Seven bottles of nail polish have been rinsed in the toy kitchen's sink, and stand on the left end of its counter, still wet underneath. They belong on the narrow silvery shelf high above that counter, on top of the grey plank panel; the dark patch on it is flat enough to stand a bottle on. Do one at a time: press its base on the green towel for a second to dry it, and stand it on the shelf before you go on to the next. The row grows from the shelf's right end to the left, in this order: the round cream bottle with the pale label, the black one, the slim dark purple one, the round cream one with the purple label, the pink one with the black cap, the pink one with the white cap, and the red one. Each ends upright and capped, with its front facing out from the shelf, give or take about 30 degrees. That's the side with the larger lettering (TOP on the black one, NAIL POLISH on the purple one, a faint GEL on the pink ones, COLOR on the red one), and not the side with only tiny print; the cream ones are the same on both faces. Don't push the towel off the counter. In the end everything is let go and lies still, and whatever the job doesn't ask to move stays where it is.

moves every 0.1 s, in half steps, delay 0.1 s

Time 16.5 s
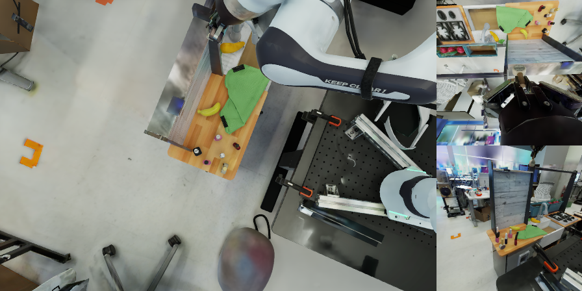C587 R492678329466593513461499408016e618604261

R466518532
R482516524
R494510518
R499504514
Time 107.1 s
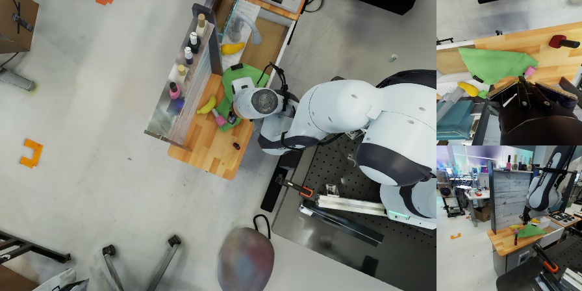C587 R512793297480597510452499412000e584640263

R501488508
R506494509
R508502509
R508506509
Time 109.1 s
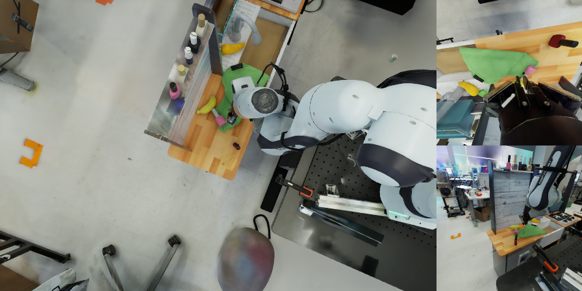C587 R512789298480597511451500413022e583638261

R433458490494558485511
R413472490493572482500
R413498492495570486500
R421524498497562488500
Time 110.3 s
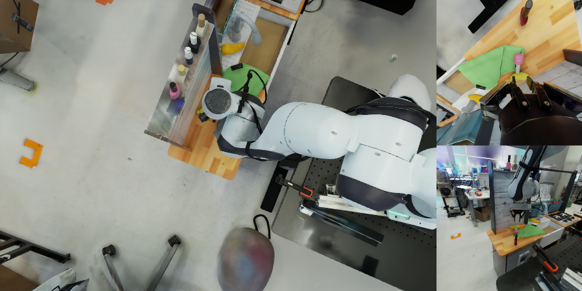C587 R496789296497599510418504443032e575647252

R498506503502506501500
R500506503
R500504503
hold
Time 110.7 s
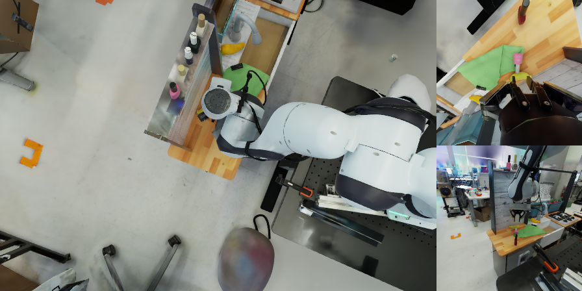C587 R496790297498599510416504446032e575647252

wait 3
R496512502
R495528504503496500500
R495540504
R495550504
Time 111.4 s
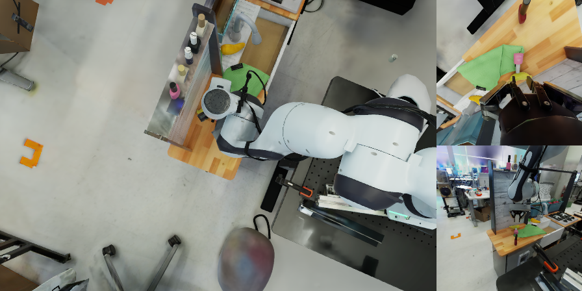C587 R496792297498599511416504445032e575650252

R495554504
R492554504
R491554506
R491552506
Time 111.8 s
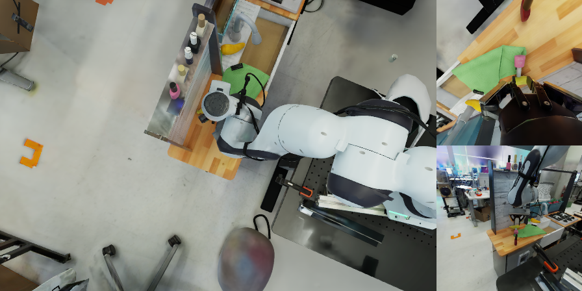C587 R496800297499599511417505445032e573656252

R491552506
R491550506
R494548505
R494544505
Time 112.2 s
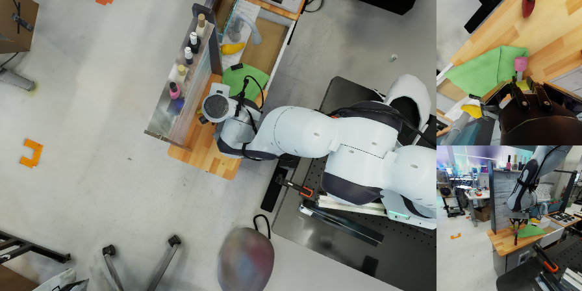C587 R496807296499599511417505445032e573662253

R496536505
R496528505
R496516505
R494508505
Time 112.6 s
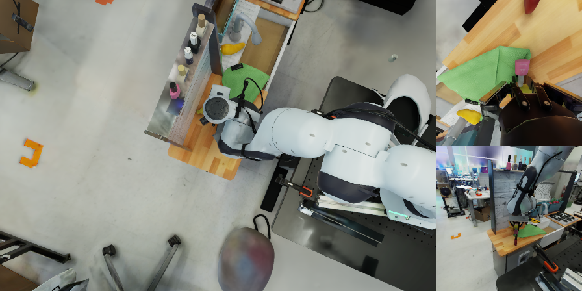C587 R497812296499599511417505444032e572666253

R494502505
R495500504
R498502503
R498502503
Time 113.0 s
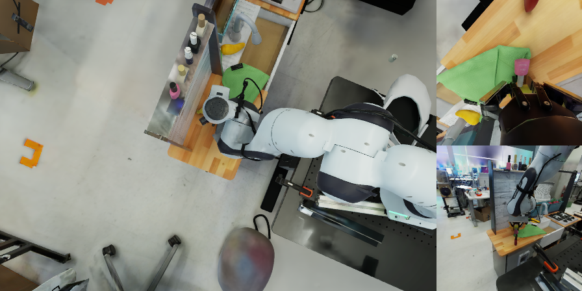C587 R496812297498599511417505445032e572667253

R499502504
hold
hold
hold
hold
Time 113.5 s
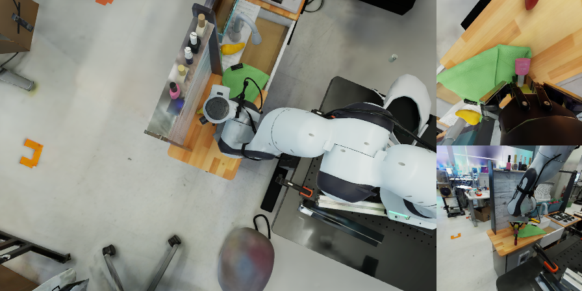C587 R496812297498599512417505445032e572667253

hold
R498500496497500500468
R498500496497500500468
R498500496497500500470
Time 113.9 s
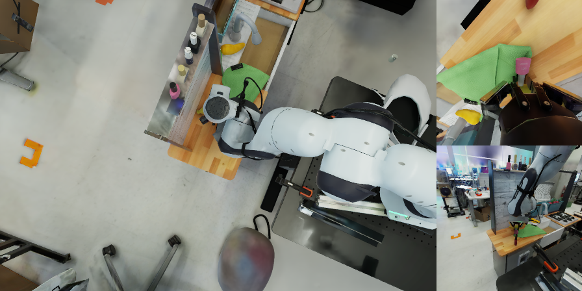C587 R496812297498599512417504445020e572667253

R501500496498500499481
R501500496498500499484
R501500496498500499484
R500500497498500499484
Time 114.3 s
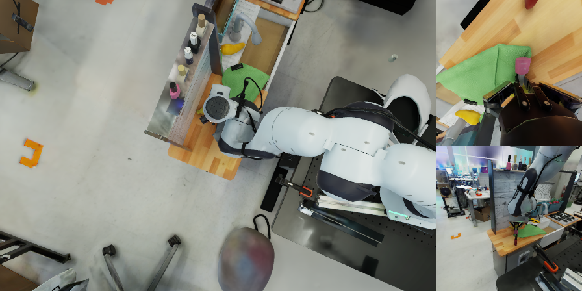C587 R496812297497599511417504445016e572667254

hold
hold
hold
hold
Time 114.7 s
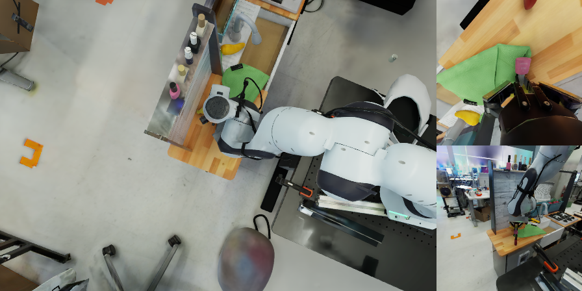C587 R496812297497599511417504445016e572667254

R505478496
R509458494
R508444486500492500490
R508434476500486500490
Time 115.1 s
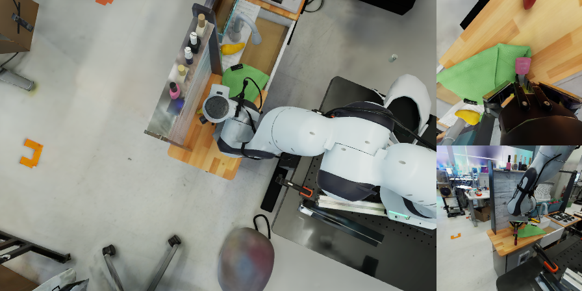C587 R495810297497599511417504445016e573665254

R512440464500462497490
R514448458500440497490
R517462450498426499490
R518472449500420500490
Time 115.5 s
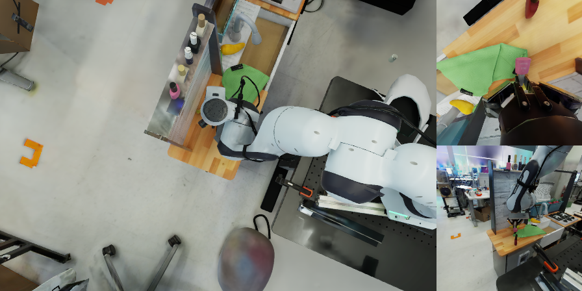C587 R494805292496599511431505427016e573660254

R521478446499418502490
R520482443499418502490
R519482442499416502490
R519480442499416502490
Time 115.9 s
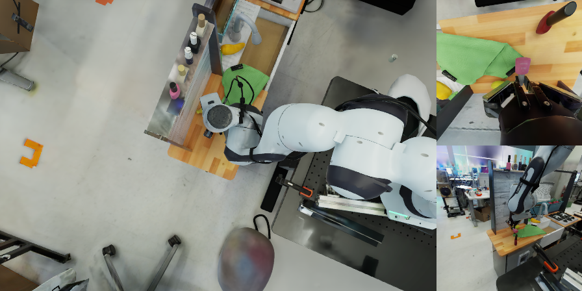C587 R494805285493599508466505406016e575657257

R516480442499416502490
R516480442499416502490
R516480442499416502490
R516480442499414502490
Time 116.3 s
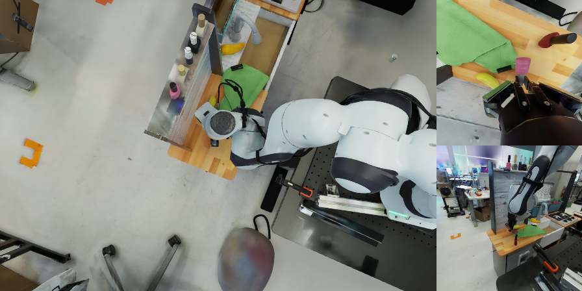C587 R495804277491600504506504400016e577656260

R516482442499414502490
R516484442499414502490
R517484440499416502490
R520486440500416500490
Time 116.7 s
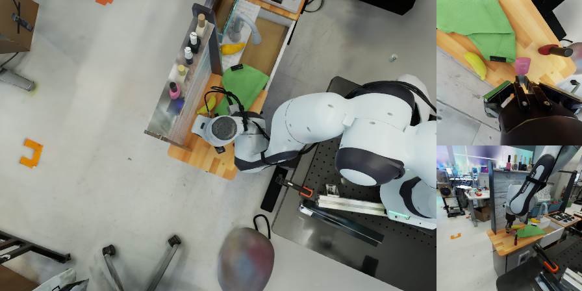C587 R494804269489599499547504412016e578656263

R520490440500416500490
R518492439500414497490
R518494439498414499490
R517496438498414499490
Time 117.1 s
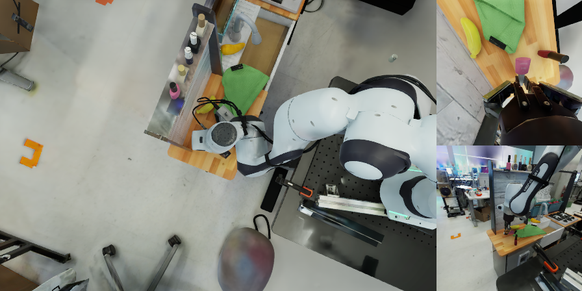C587 R495802262491599495578504438016e580655265

R514500438498416499490
R511504438498416499490
R510518447498430499490
R506534455497442500490
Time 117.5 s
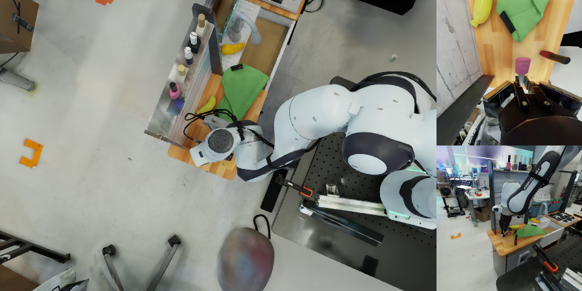C587 R495802254494600493596504473016e581657267

R504546471497462500490
R506554479497478500490
R505550486497488500490
R504544488499492502490
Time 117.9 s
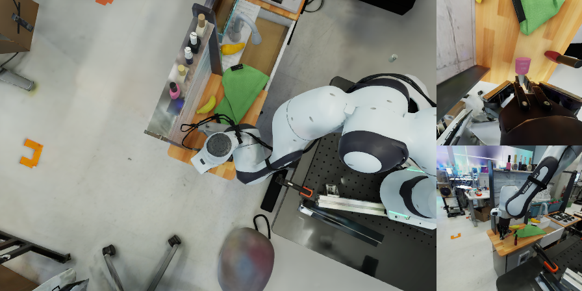C587 R496808252496600491599503486016e580661268

R503536490499492502490
R503530490499492502490
R503522490500494503490
R503514490500494503490
